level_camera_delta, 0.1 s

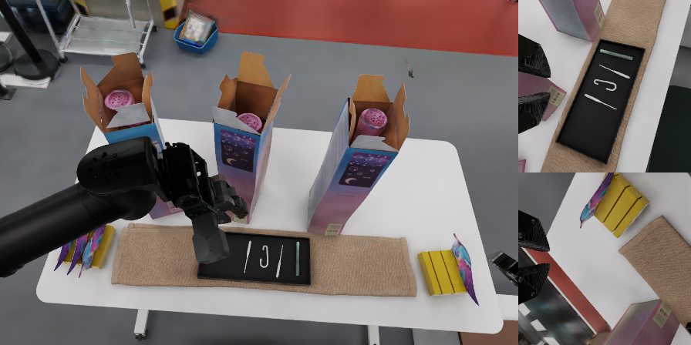R 524 685 205, -6 70 71, -75 -51 43, 15. L -18 716 301, 30 95 13, -92 32 -22, 20. Camera 937, 5 86 50, 100 -5 0

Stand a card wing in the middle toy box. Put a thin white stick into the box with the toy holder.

R519537487496480482501 L513542493508513513499
